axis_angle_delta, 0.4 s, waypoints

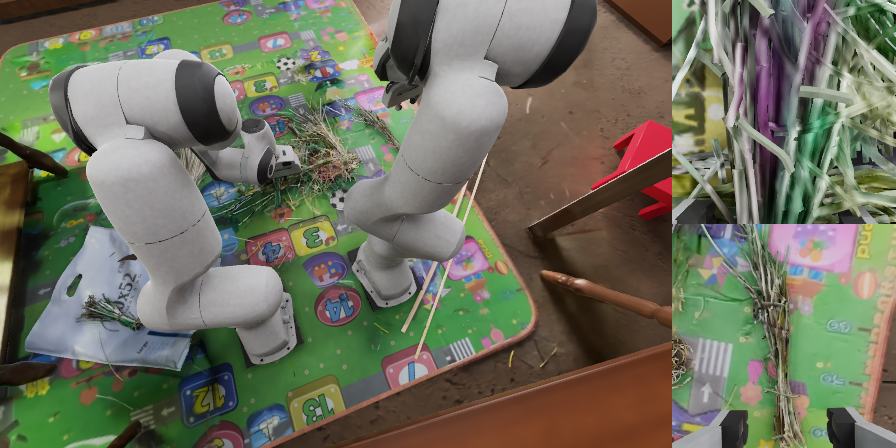R 418 -486 190, 0 1 -100, 13 -99 -1, 46. L 420 15 23, 0 0 -100, -17 -99 0, 59. Camera -139 6 860, 34 -14 -93, -39 -92 0

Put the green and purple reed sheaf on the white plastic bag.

right gripper: 4.6
left position: -0.2 0.1 0.0; rotation: 0.28 0.55 -0.79 0.2; gripper: 0.0
